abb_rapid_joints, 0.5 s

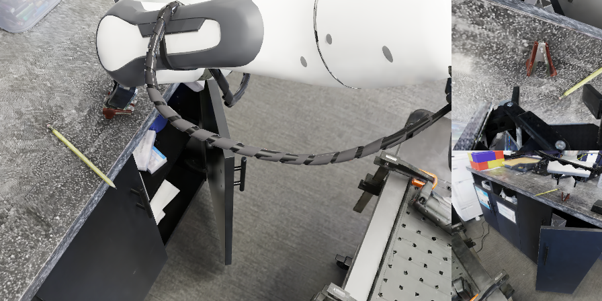R joints 16 56 -20 -78 56 151 -61, 825 18 86, 42 20 -89, -39 92 2, 71. Camera 405 378 798, 24 -42 -88, -87 -49 0
MoveAbsJ [15.8,55.6,-20.4,-78.3,56.1,150.7,-61.3], vmax, fine, tool0;
g_MoveTo 70.8;

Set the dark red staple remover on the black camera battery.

MoveAbsJ [16.4,57.9,-22.1,-75.7,53.3,149.7,-57.1], vmax, fine, tool0;
g_MoveTo 71.0;
